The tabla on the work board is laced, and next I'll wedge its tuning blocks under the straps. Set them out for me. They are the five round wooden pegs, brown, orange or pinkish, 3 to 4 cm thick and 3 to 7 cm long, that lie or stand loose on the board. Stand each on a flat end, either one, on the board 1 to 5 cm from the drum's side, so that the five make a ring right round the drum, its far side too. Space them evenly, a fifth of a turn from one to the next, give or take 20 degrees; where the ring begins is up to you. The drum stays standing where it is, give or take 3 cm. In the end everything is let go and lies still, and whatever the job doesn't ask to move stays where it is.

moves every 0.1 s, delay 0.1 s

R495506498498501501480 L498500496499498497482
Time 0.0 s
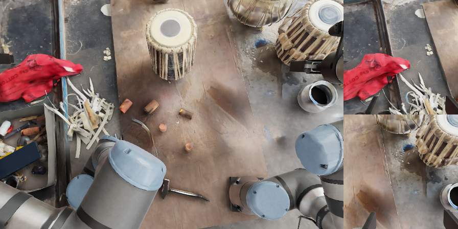C576 R590646325504589545600498495088 L367645333504588547600498496087

R490511495496501502480 L496500492498495494482
R476528489489503504480 L489499479495488485482
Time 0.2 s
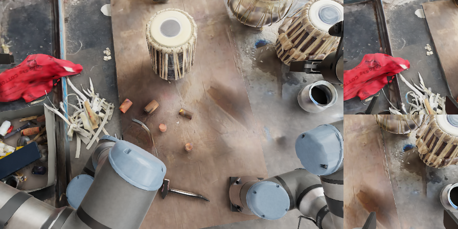C576 R589646325504590544600498495088 L367645333504588547600497496087

R463543482484504506490 L483497468492481478490
R450558476478506508492 L477496457490474469500
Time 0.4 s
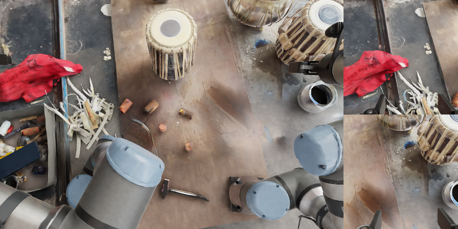C576 R587648324503591542600499494072 L366645331507589546600492500071

R440568471474508509500 L473495449488470464500
R434574468471509509500 L471495444486466460500
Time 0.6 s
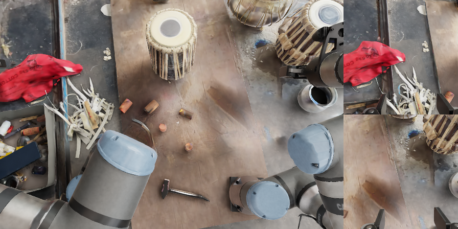C576 R582655322501594534600502492068 L363645326513589543598481510069

R431578466469509510500 L470494442485465458500
R429578465468509510500 L473496445483464457500
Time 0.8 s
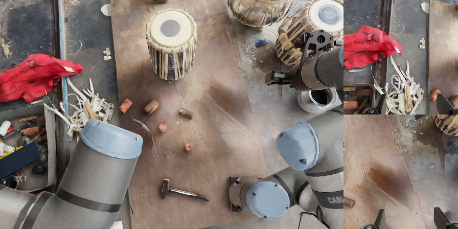C576 R574663318498597523599505488068 L359645319522589541591466525069

R428578464468510509500 L478499450480463458500
R427577463468510509500 L492506466474465461500
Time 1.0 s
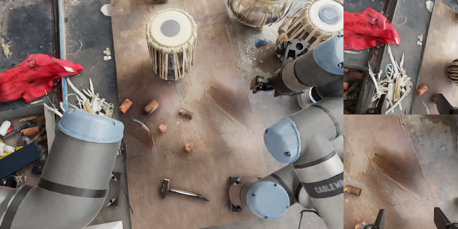C576 R565673314494599510598507483068 L356644313532587539579453540069

R427577462468510508500 L504512482469468465500
R426576462468510508500 L522521503464472471500
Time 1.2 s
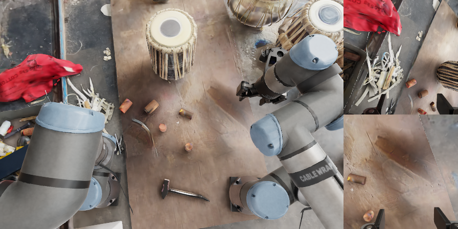C576 R557682310491599497597509478068 L354645308541584536563446556069

R426575462467510508500 L535528520461477476500
R426573462467510508500 L548536533460480482500
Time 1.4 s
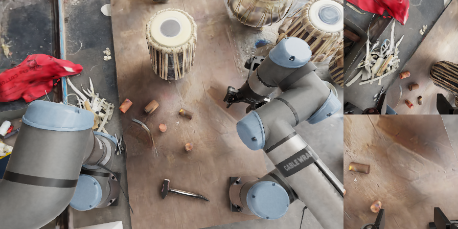C576 R548691305487598484596509473068 L356647307548582530547447570069

R425572462467511508500 L557541542460483487500
R426570463467510507500 L564547546461485493500
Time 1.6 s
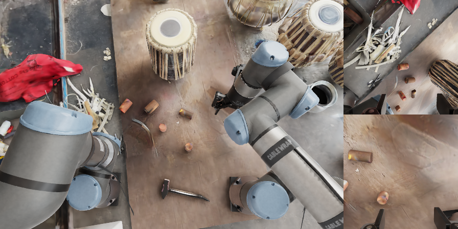C576 R539700301482594471594508468068 L361651311554582520537456582069

R428569463467510507500 L568551549463486497500
R437564466471509506500 L572555547466487503500
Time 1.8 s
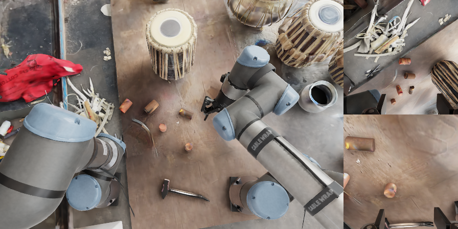C576 R530709297478589460593506463068 L369656317556582510529469590069

R447559469475508505500 L574557546468487507500
R462547475482506503500 L575560542471487511500
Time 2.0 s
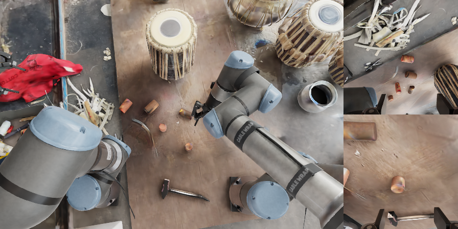C576 R521716292474582450591504459068 L377663323556583501524483595069

R474537480488504502500 L576562540473487513500
R485524486493502501500 L577563536476486516500
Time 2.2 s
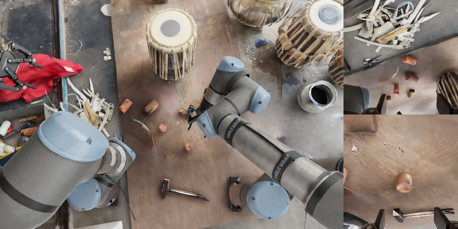C576 R516723289471577444590502456068 L386670328553585493520496598069

R492515491496501501500 L579564533478485518500
R496508495 L580564529481484519500
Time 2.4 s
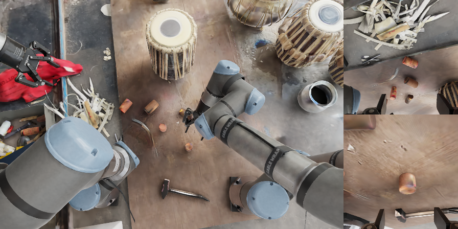C576 R514726287470575441589500455068 L395677333548587487514507599069

R498504497 L582565526483483520500
R499502499 L584564521486482520500
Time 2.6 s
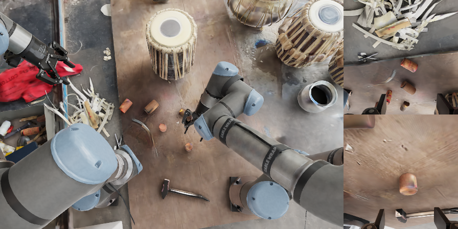C576 R513727287470575441589500455068 L404685337542589482507517598069

L586563518488481520500
L589560512492479519500
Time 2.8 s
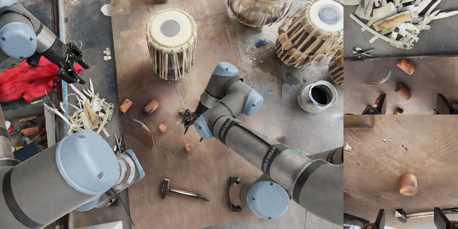C576 R513727287470574440589500455068 L414692340536591479498523597069

L592558508495478518500
L594555502500476516500
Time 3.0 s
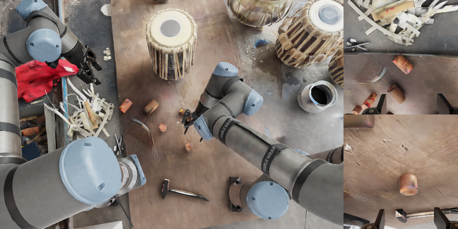C576 R513727286470574440589500455068 L425700342530593478488527596069

L595552497503474515500
L595548492507473514500
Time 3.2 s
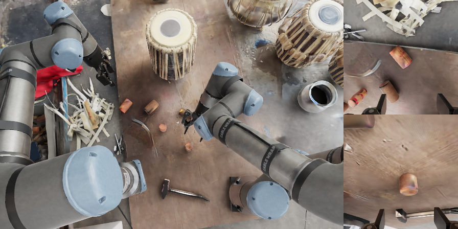C576 R513727286470574440589500455068 L436707342525595480477526594069

L595544487510472512500
L592541483513471511500
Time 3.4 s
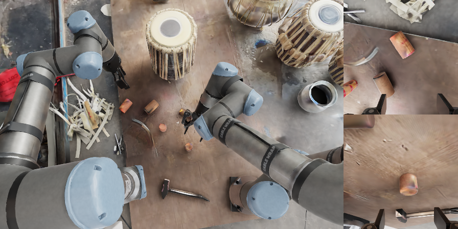C576 R513727286470574440589500455068 L447713342521596484465523591069

L588538480515471510500
L575536479515472508500
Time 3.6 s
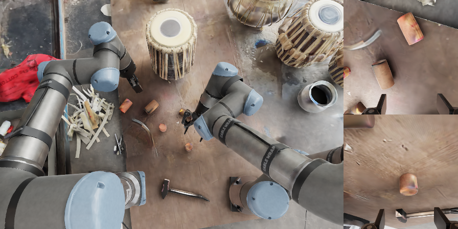C576 R513727286470574440589500455068 L458718340518598491453516587069

L562534479514474507500
L541529481511480505500
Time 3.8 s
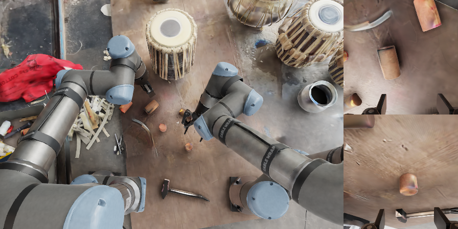C576 R513727286470574440589500455068 L468723338514599499443509582069

L524525484508486503500
L512518489504491502500
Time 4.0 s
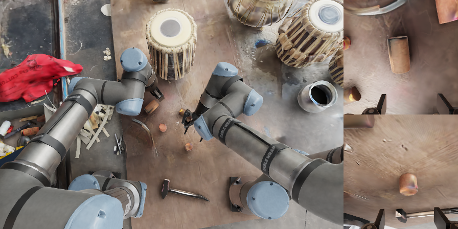C576 R513728286470574440589500455068 L474726336512599506435503576069

L505512493502495501500
L502507496
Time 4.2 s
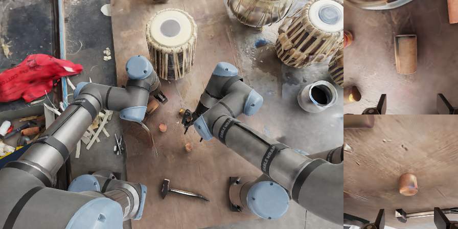C576 R513728286470574440589500455068 L476729334510599509432501573069

L501503498
L500502499
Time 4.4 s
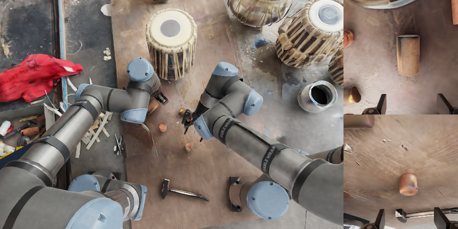C576 R513727286470574440589500455068 L476729334510599509431500573069

hold
hold
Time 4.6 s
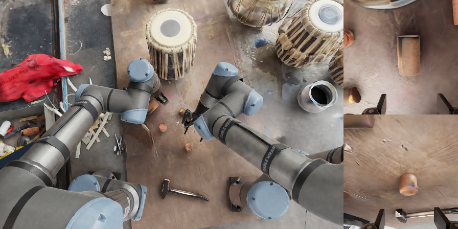C576 R513727286470574440589500455068 L476730334510599509431500572069

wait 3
R499509495 L498504497502500498500
R497518490 L495508495504500496500
R495533482 L489519490508500492500
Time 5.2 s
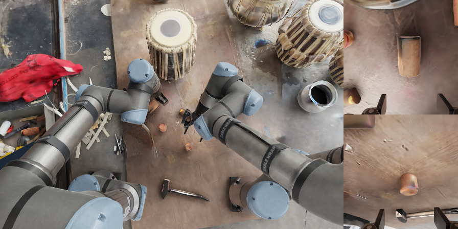C576 R513728286469574440589501455068 L476730333510599509431500572069

R492546475 L484528486512500488500
R492547475 L482533483513500486500
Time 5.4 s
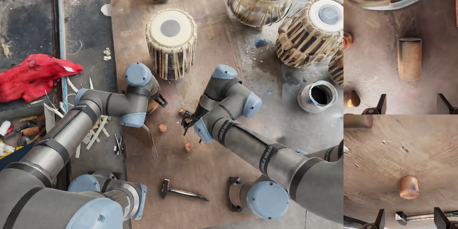C576 R513731285469574441589501455068 L475732332513598512431500572069

R492544477 L481534482514500486500
R494533482 L484530484512500487500
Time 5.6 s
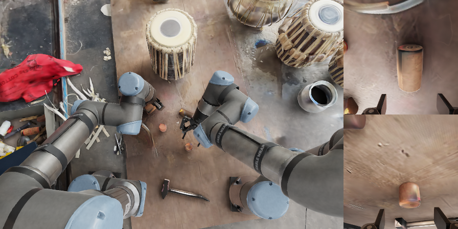C576 R511737282469574441589501455068 L473737330518597517431500572069

R496523487 L486525486511500489500
R498514491499500499495 L490518490508500492500
